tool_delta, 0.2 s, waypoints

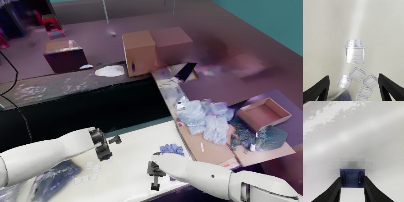R 33 951 233, 0 100 -1, -99 0 13, 31. L -260 850 312, 0 100 1, 48 1 -88, 67. Base. Camera 980, 0 77 63, 100 0 0

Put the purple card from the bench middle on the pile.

R509497464497501488495 L500500500500500500501 B500500500
